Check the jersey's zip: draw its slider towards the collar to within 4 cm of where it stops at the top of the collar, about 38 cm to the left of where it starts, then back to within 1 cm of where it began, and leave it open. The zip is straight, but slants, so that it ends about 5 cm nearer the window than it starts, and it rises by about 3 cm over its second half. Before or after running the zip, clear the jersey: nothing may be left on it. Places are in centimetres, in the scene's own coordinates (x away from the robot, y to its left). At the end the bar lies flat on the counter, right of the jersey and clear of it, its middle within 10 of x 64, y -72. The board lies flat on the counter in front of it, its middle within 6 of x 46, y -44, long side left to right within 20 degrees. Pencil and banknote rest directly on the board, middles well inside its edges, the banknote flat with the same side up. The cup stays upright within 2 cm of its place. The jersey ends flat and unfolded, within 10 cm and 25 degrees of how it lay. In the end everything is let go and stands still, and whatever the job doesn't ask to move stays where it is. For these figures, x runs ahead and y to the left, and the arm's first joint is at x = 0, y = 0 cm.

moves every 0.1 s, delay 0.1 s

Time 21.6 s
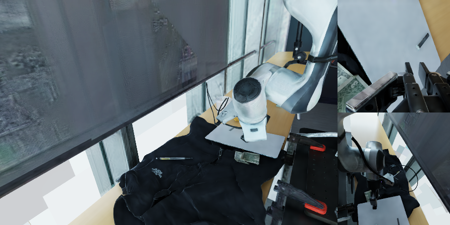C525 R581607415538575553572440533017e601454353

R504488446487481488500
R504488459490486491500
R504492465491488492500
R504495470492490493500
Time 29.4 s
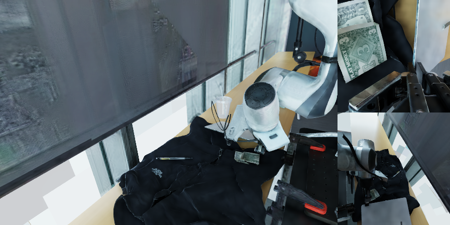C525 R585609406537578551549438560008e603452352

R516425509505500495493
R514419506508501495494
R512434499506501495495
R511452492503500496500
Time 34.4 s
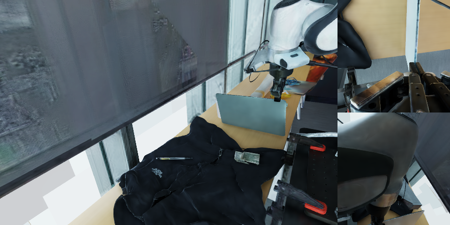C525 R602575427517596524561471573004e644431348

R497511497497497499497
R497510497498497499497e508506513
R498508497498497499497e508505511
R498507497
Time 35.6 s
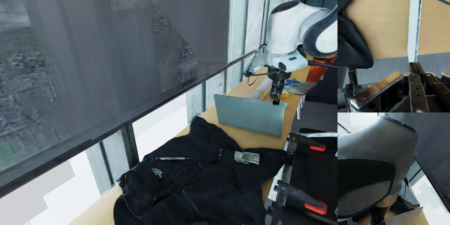C525 R601578427517596522559472576004e646433352

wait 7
R501502500
R502504500
R502505500500501500514
R502506501500501500506
R502506501500501501505e509505509
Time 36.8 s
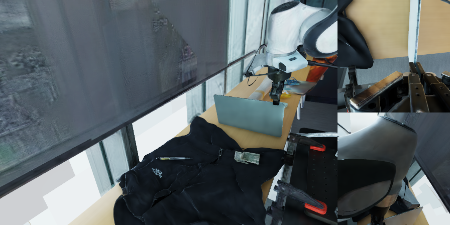C525 R601578426517596522559472576009e646433353

R502502504e510503507
R501496506
R500500500500500500500
R500500500
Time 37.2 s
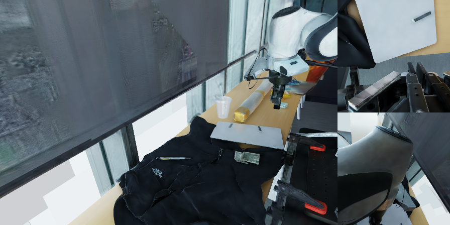C525 R602582426516597520559474576010e649435356

hold
R500496503
R500493504
R501492505
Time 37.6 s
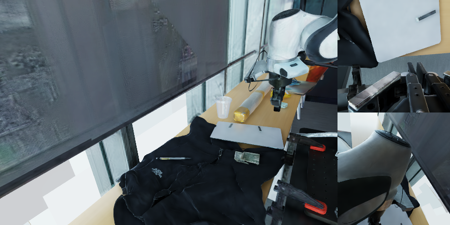C525 R602583424516597518559476577010e649436358

R501492505
R501492505
R501492504
R501493503
R502494501
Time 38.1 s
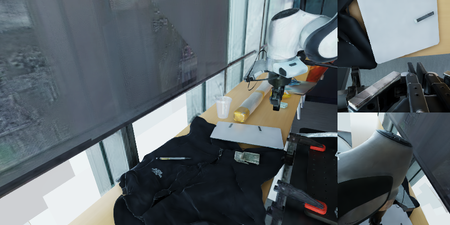C525 R601583426516597519559475577010e649436358

R502495500
R502496499
R502498498
R502500497
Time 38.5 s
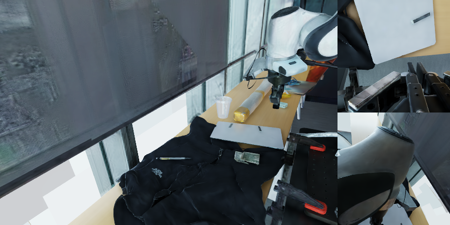C525 R602581427517596521559473576010e649436357

R501501496
R501502496
R500501497
hold
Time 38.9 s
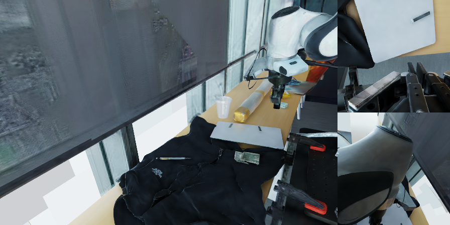C525 R602581426517596521559473576010e649435356

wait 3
R499501500e500500501
R498501501500502501500e500501502
R497503501501505501500e498502503
R496505502501507501500e497503505
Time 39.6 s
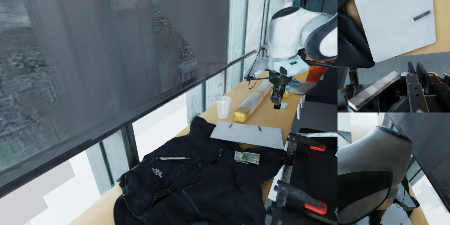C525 R602581426517596521560473576010e649435356

R495507502502509501500e494505507
R494510504502512501500e492507510
R493512506503514500500e490509513
R492514508504516500500e489511516
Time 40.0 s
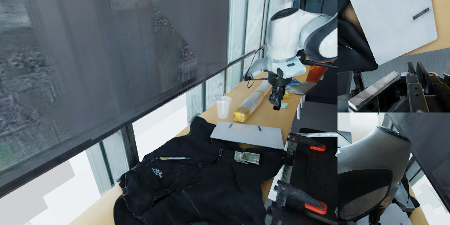C525 R601582425518596521567473569010e647435357

R491517510505518500500e487514519
R491521511506520499500e485516522
R492524512507521499500e482518523
R492526513508522499500e480520524
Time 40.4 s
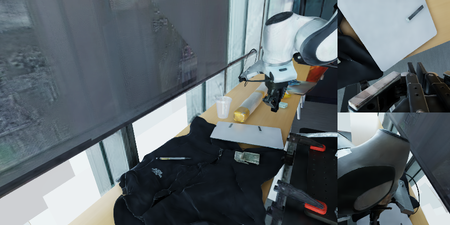C525 R600584425522595523579469553010e644437358

R492527513509523498500e477521524
R493527514510524498500e475522523
R493527516511524498500e472523521
R494527517513524498500e470524520
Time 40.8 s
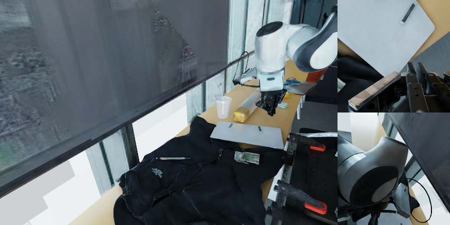C525 R598589427528593525589466529010e638440362

R495527518515524498500e468524518
R496527519516524498500e466525516
R496526520517523498500e465525514
R496524522519522498500e464526511
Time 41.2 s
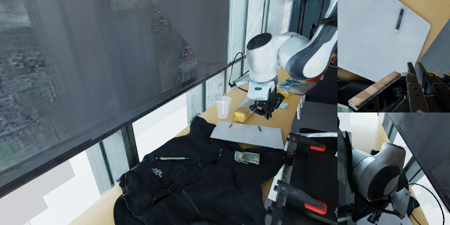C525 R596594429535589530593464500010e630444364

R496522523520521499500e463526509
R496520524521520500500e463525506
R496517525522518500500e463525504
R495515526522517500500e464525502
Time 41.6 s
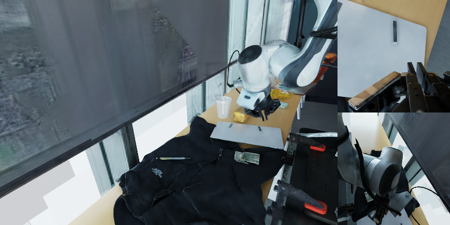C525 R595597433541583538590468472010e621448364

R494513526522515501500e464525500
R493511526522513501500e465524499
R493509526522511501500e467523498
R493507526521510501500e469522497
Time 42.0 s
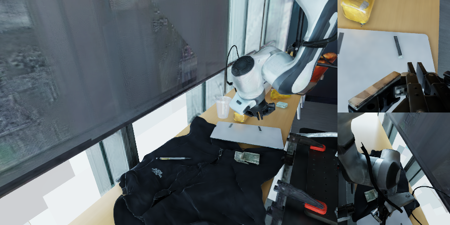C525 R593598438546575547585479452010e613452363

R493505525520509502500e472521497
R494504523518507502500e474520496
R495504521516505501500e477519497
R496504519514504500500e480517497
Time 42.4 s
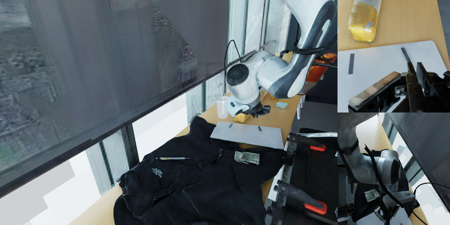C525 R590597443548568555580493440010e607455361

R497505517511502499500e483516499
R498506515508501499500e486515500
R500506512505500498500e489513501
R502507511504499497500
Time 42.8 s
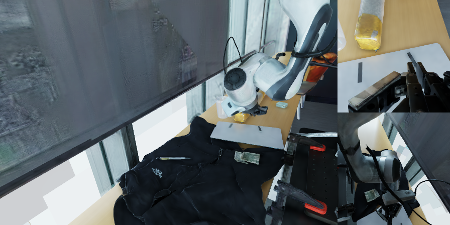C525 R588597445548565559577500437010e604456360

R502507509503499497500
R502508509503499497500
R502508508502498497500
R502507507502499497500
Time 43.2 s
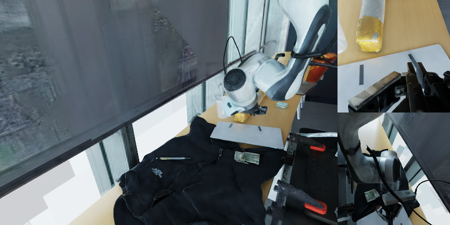C525 R588597446548564560577501437010e603457359

R501506505501499497500
R500503503
hold
R500498500
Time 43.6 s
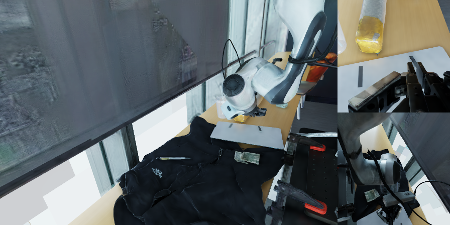C525 R589599447549562561578500437010e602460360

R501497500
R501497499
R501498499
R501498498
R501498498
R501498498
R501498498
R501498498
R510505508500500500491
R519513517499500500491
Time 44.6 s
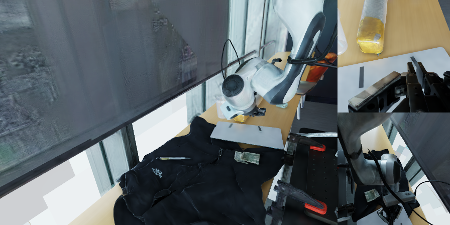C525 R589599448550561562578500437009e602460360

R523517521499500500493
R527526525
R526533529
R521534529499500503500
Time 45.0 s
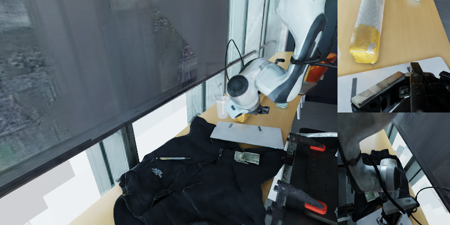C525 R596600453551560562578498437000e603462363

R520536531499500504500
R520537532499500504500
R517535530499500504500
R517537530500500503500
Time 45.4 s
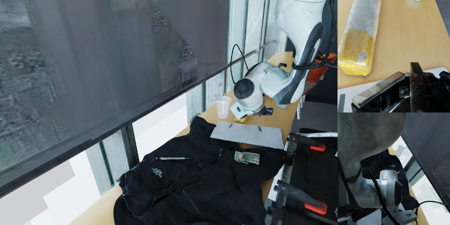C525 R604606461551560561578498437000e604467368

R517538530500500503500
R510538523500499504500
R504538515499499504500
R498534509499499504500
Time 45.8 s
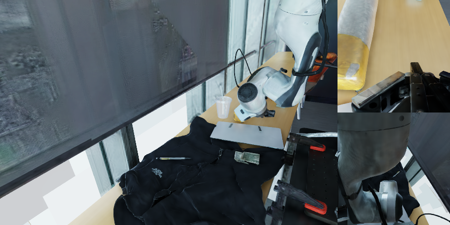C525 R611613467551560561578498437000e605473373

R495531506500500503500
R494526505500500503500
R494523504500500504500
R495521503500500504500
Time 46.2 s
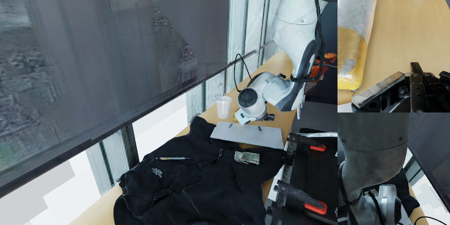C525 R611618468551560562578498437000e604478375

R495520503500500504500
R495519500499500503500
R495518498499500503500
R494517493499500503500
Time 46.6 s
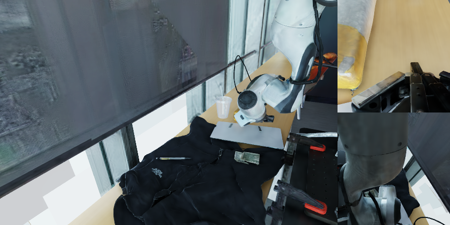C525 R611619468551560562578498437000e604480375

R492515489499500503500
R492514486499500503500
R492513482500500503500
R494512480
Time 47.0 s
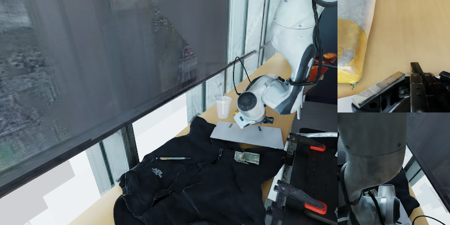C525 R610621467551560562578498438000e603480375

R496510479
R497508479
R498506479
R498506477
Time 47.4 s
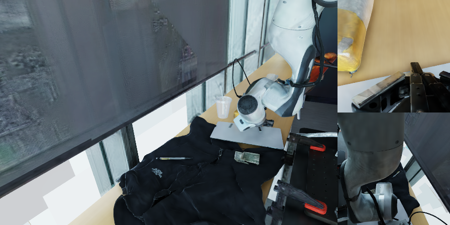C525 R608622463550560562578499438000e601480373

R498506474
R499506477
R499507477
R499507478
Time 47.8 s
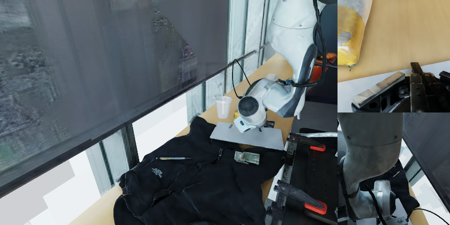C525 R607622460550560563579499438000e600479372

R499507479
R499507478
R499508478
R499508477
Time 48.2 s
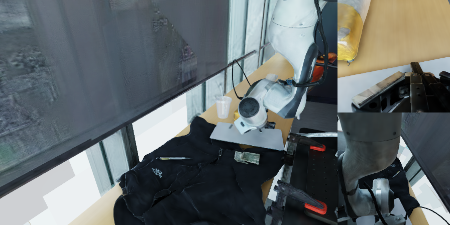C525 R607621457550560563579500438000e599478371

R499508480
R500508482498501502500
R500508485498501502500
R500509486498501502500
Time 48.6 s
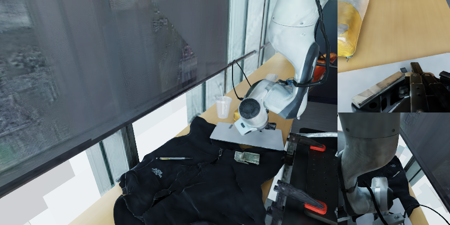C525 R606621455550560563579499438000e599477370

R500509487498501502500
R500509488498501502500
R500509488
R500509490
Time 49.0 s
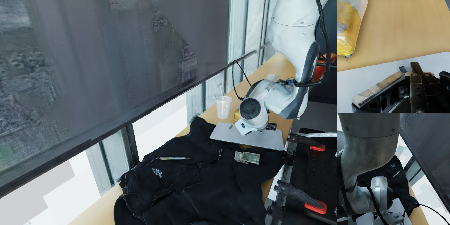C525 R606621454550560563578500438000e599477370

R501509491
R501509493
R501509493
R501509494
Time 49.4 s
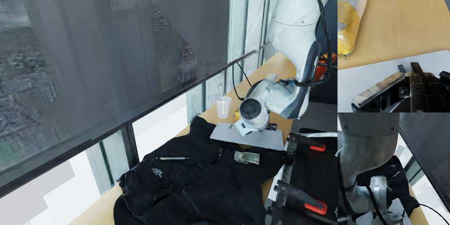C525 R606621453550560563578500438000e599476369

R501509494
R500509494
R500509494
R500509494
R500509494
R500509494
R501509494
R500509494
R501499495
R501489495
R504486499497506502500
R508483506497512503500
R514484516497519505500
R518486524496523505500
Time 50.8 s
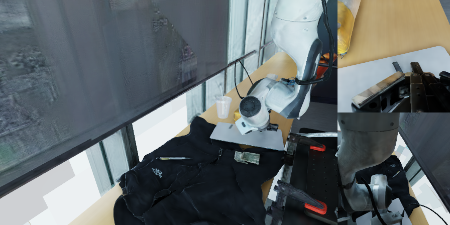C525 R607620451552563558574501433000e601474370

R520489530495525504500
R520491532495526504500
R519494532495527504500
R518497532495527504500
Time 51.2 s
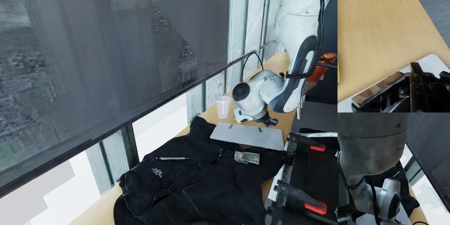C525 R613617455560568542555503416000e607473374

R514503528495522503500
R511510525496518502500
R506517519497511500500
R502521514497506499500
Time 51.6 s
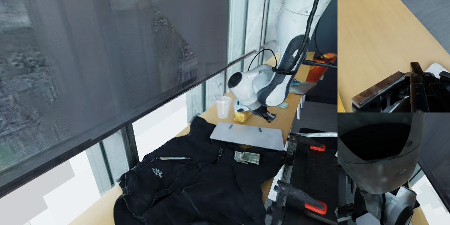C525 R618617460564572526535502406000e612476379

R500519512498503499500
R499515511498502499500
R500509512
R500506512
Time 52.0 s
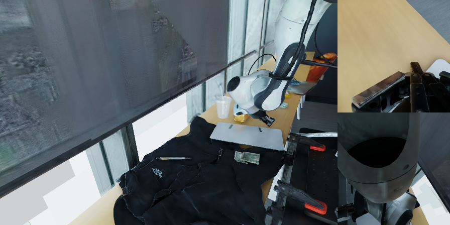C525 R618622460565572523533501405000e612481381

R501505512
R501505511
R501504509
R500503508
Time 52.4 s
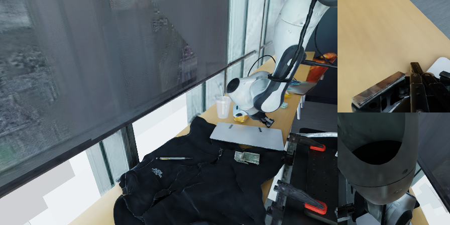C525 R618624461565572523533501405000e612482382

R499502506
R498502504
R497502502
R497502499
R496501495
R495501492
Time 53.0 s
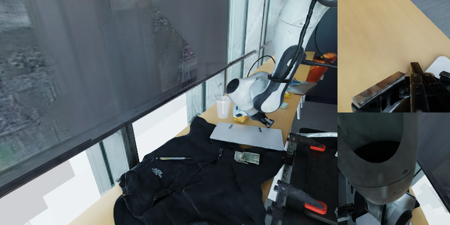C525 R617624460565572523533501405000e612482382

R494501489
R494501486
R494501484
R494501482
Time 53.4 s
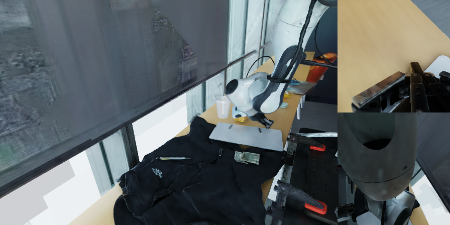C525 R616624459565572523533501406000e611482381

R495501482
R495501482
R496501482
R496501483
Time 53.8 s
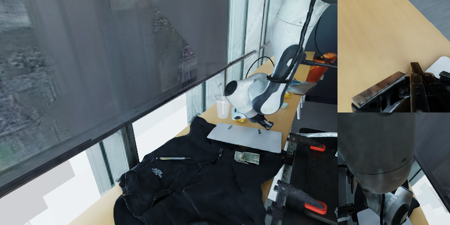C525 R614624455566572523533501406000e610481380

R497501487
R498501488
R498501488
R498501489
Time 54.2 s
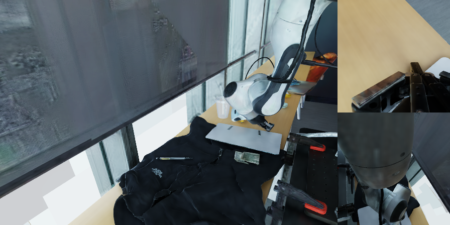C525 R613624452566572523533500405000e609480379

R497501489
R497501488
R497501489
R497501491
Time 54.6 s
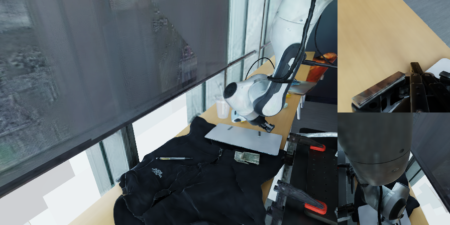C525 R612624449566571523532500405000e608479378

R498501494
R499501496
R499501498
hold
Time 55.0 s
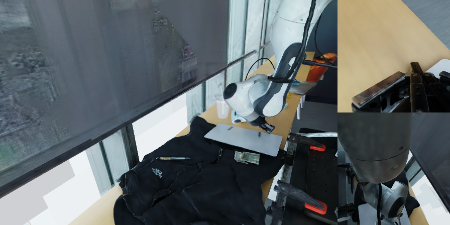C525 R612624448566571523532500405000e608478378

hold
R499487500
R499473501499500500500
R497466499497495499516
R495462497495491497516
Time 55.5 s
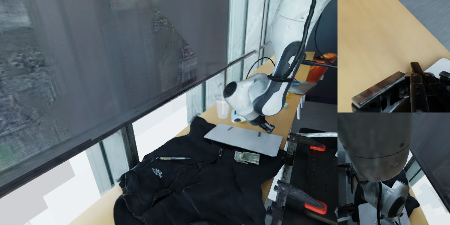C525 R611622447566572521531500405002e608477377

R493467491492485494513
R492474485489480492505
R492479482488476490500
R492482483488474489500
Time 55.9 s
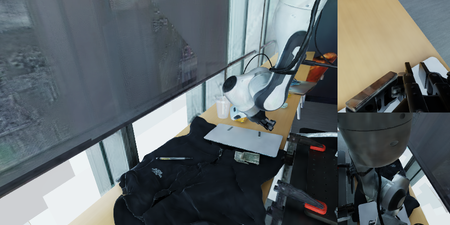C525 R608617442565573523541492409017e608470374

R492482484488473489500
R492481486488473489500
R492481487488473489500
R492480488488472489500
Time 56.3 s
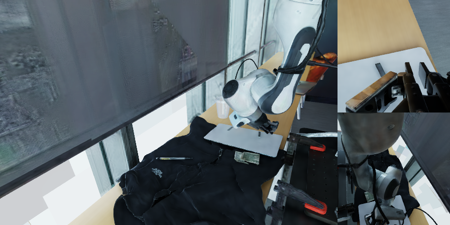C525 R604616434564571529560478423017e606467370

R491480489488472489500
R490480489488472489500
R489481489488472489500
R489481489488472489500
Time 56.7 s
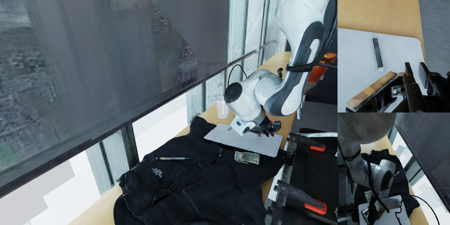C525 R600614426561571535574463444017e605463367

R489481489488472489500
R488481489488472490500
R488482490489472490500
R487482490489472490500
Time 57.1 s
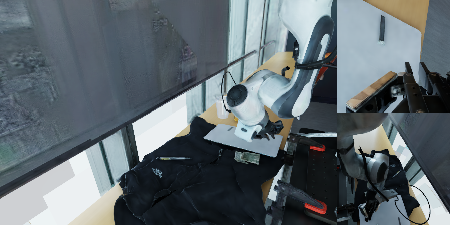C525 R597612419558571540581451469017e605460363

R486483490488472491500
R485483490488472491500
R484484490488472491500
R484484490488472491500
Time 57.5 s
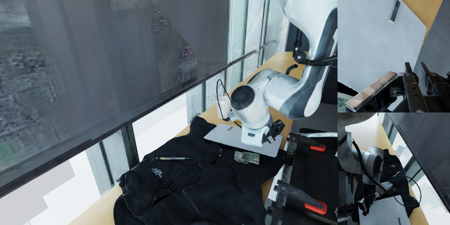C525 R593610412554572544581442495017e605456360

R484484489488472492500
R483484489488472492500
R483484490488472492500
R483484490488471492500
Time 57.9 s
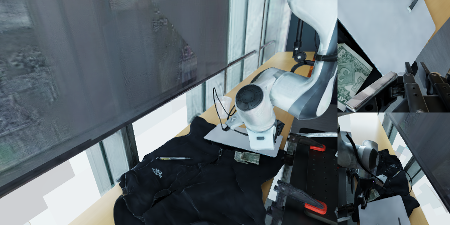C525 R590609404548574546575437522017e606453357

R482485490488471492500
R482485490489471492500
R483489492490473492500
R483493494491475493500
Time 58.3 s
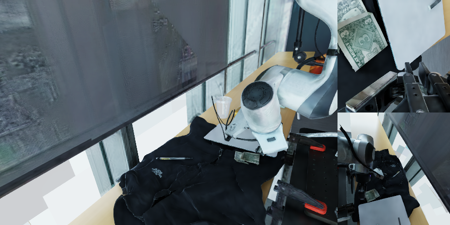C525 R586607397542577547562437547017e607450355

R487494500494481495500
R490499506497487497500
R492502511499491498500
R492505514500493499500
